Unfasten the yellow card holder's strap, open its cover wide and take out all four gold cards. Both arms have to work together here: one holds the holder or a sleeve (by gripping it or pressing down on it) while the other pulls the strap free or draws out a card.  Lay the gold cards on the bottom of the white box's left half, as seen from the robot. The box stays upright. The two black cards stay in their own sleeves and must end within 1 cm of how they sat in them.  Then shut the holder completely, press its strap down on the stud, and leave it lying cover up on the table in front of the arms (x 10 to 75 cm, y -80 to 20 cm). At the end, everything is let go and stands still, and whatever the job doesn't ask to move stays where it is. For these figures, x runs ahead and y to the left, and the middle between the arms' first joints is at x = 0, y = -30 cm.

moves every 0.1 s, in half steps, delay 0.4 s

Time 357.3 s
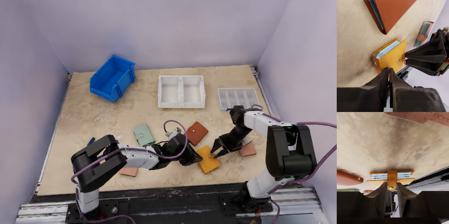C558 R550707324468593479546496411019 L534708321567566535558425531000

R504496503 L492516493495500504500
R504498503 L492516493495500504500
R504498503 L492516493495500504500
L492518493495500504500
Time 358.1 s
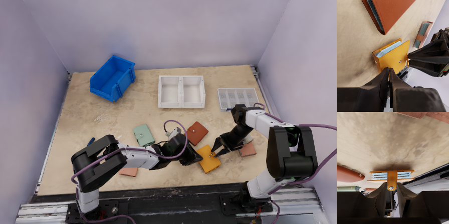C558 R550705325467592480545496411019 L534708321567565535558424531000

L492518493495500504500
L492518493495500504500
L492518493495500504500
R502506504 L492518493495500504500
R504508505 L492518493495500504500
R504510505 L492518493495500504500
R507512505 L492518493495500504500
R507512505502500499509 L492518493496500506500
R507512505 L491518491496502506500
R507512505502500499517 L491518491496502506500
R506510499497500499516 L492516493496500506500
R502508490494498501512 L483488484496500506514
R495504471486496502500 L474458477495500507505
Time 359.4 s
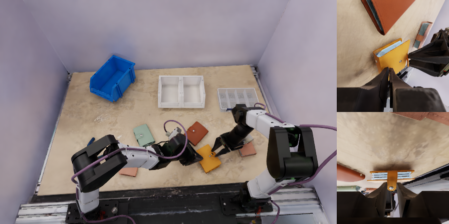C558 R551705325467593481545498411020 L535708321567565536558424531000

R492504469484496503500 L469448473495500507500
R493480466486488507500 L450432464493500512500
R493458463487478511500 L461380483500498500505
R493460461492468515500 L469342495507498492508
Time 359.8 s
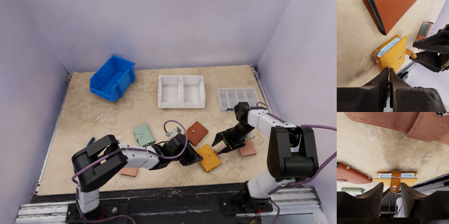C558 R553706331469594489544504410036 L534708321566566535558425531003

R490470456489474514500 L496350511514498482507
R487484449488470517500 L498360514514498482505
R486490447485472516500 L509376520513496481500
R487492453489468519500 L508366521513496481500
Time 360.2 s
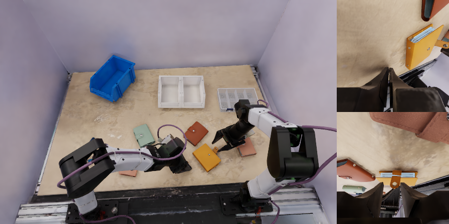C558 R553704333469595492548508413036 L520711310551583524573444539001

R487494455485474516500 L527362534519494471500
R487496455482482513500 L542370542521494465500
R487498453482482513500 L539374539522494467500
R487500453482480513500 L533374537521494470500
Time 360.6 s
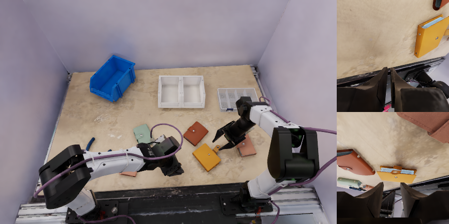C558 R553701334466594493557514419036 L511705305542589519579454541005

R486502456483478515500 L531364536520494468500
R486502456480482514500 L540366543523494465500
R487504455479486512500 L548380546524494462500
R486504456481478516500 L554394547524496462500
